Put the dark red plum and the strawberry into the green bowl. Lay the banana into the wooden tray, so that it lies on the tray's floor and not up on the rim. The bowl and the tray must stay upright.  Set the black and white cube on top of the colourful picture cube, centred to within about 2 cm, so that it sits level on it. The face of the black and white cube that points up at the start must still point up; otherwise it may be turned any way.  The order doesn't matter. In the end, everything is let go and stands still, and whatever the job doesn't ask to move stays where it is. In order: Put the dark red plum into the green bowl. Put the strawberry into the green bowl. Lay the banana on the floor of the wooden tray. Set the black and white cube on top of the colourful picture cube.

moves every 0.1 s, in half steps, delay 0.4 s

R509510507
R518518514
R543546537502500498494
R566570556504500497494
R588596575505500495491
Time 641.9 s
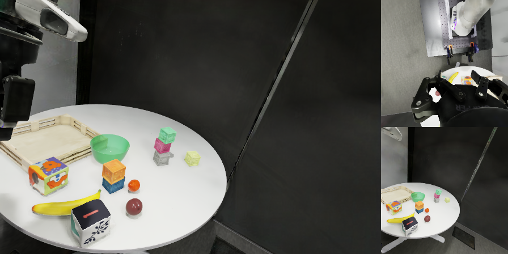C524 R438551320485597484417496555088e364459250

R602612588506500497500
R611620596508500497500
R616622602508500497500
R620622603509500495500
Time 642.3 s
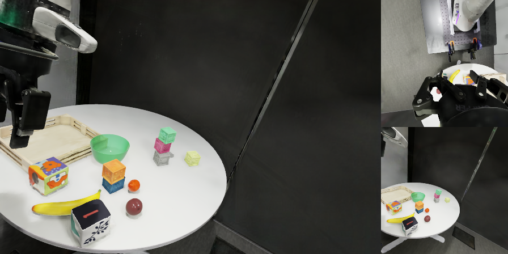C524 R443557325488598485417498555082e369457256

R622622603509498493500
R622622603509498493500
R624622603509498493500
R625624605509500493500
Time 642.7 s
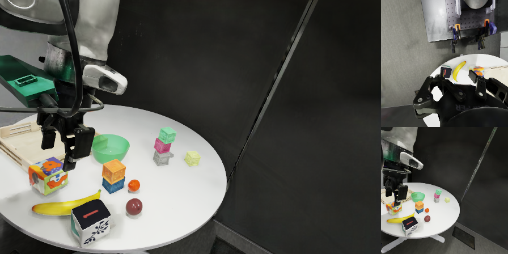C524 R457574337491599490417498555078e383454273

R627624606507500493500
R620618601507498493500
R613612596505498495500
R593588577506498497500
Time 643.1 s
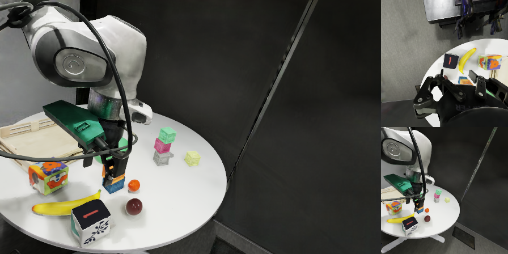C524 R473592351496600495417499555078e398459294

R574566559
R550536540
R532514526
R518500518
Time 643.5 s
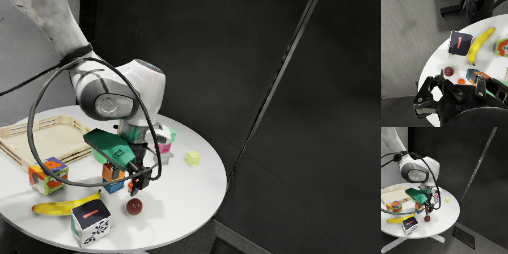C524 R488608364499600498417501555078e410470311

R512494513
R507496507
hold
R498502498
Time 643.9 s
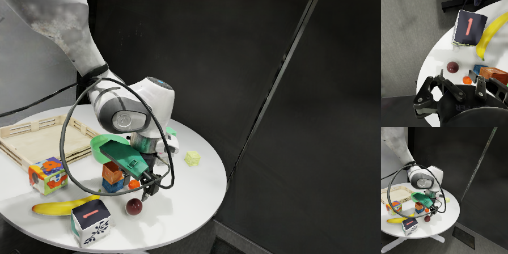C524 R494615368500600498417501555078e416478317

R496504499
R496502499
R496502499
hold
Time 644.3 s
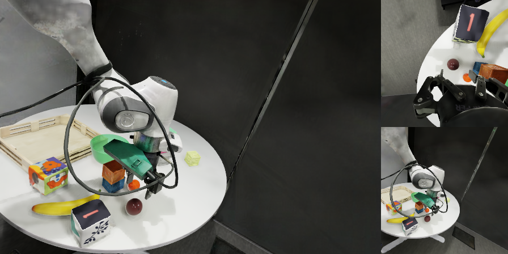C524 R496614370500600500417500555078e417478317

hold
hold
R500514500
R502530502
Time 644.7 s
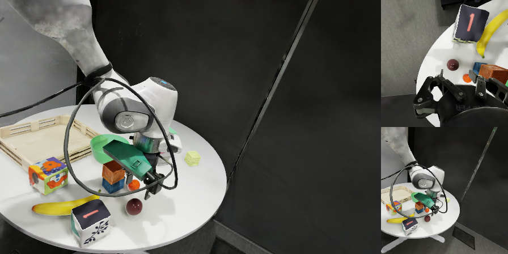C524 R495615370500600500416500555078e417479318

R505568507
R509600511
R514604512
R517596510
R517572510
R517550510503500494500
R515526510503500494460
